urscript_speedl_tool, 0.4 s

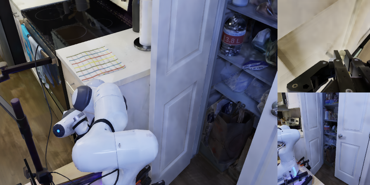R -349 1236 1252, 15 60 79, -61 68 -40, 13. Camera 877, 0 63 78, 100 0 0

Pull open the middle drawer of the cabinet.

speedl(in_tool([-0.032, 0.062, -0.047, 0.00, 0.00, 0.00]), a=5)
rq_move(255)
